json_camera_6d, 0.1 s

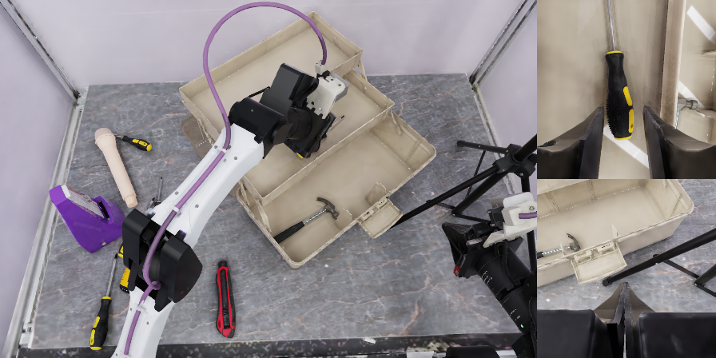R 303 79 624, -25 -67 69, 96 -25 11, 0. L 90 -82 794, 56 -6 83, 66 63 -40, 32. Camera 842, -1 -45 -89
{"right": {"position": [0.303, 0.079, 0.624], "rotation": [-0.099, -0.696, -0.711, 0.963, -0.246, 0.107], "gripper": 0.000}, "left": {"position": [0.090, -0.082, 0.794], "rotation": [0.500, -0.772, -0.392, 0.663, 0.633, -0.400], "gripper": 0.032}}

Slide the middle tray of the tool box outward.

{"right": {"position": [0.302, 0.079, 0.624], "rotation": [-0.100, -0.696, -0.711, 0.963, -0.247, 0.107], "gripper": 0.000}, "left": {"position": [0.086, -0.081, 0.741], "rotation": [0.483, -0.734, -0.478, 0.643, 0.668, -0.375], "gripper": 0.032}}
